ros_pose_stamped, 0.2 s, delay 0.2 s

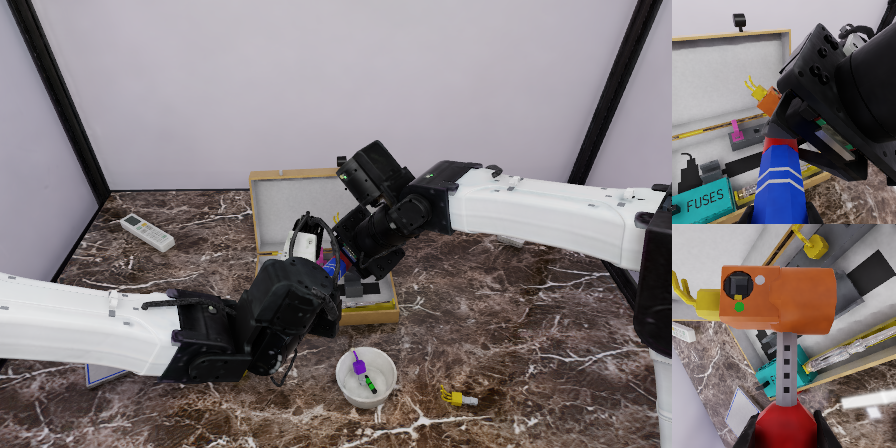R 351 -11 151, 41 41 -82, -50 -65 -58, 30. L 272 21 182, 86 -33 -39, -32 -94 10, 30. Camera -169 -1 663, 76 0 -65, 0 -100 -1
right_pose: {position: {x: 0.3508, y: -0.0113, z: 0.1509}, orientation: {x: -0.899, y: 0.316, z: -0.134, w: 0.273}}
right_gripper: {position: 0.0299}
left_pose: {position: {x: 0.2723, y: 0.0210, z: 0.1822}, orientation: {x: 0.825, y: -0.107, z: 0.539, w: 0.131}}
left_gripper: {position: 0.0296}

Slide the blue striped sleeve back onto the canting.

right_pose: {position: {x: 0.3496, y: -0.0101, z: 0.1512}, orientation: {x: -0.900, y: 0.312, z: -0.127, w: 0.278}}
right_gripper: {position: 0.0174}
left_pose: {position: {x: 0.2732, y: 0.0213, z: 0.1818}, orientation: {x: 0.826, y: -0.108, z: 0.538, w: 0.130}}
left_gripper: {position: 0.0496}
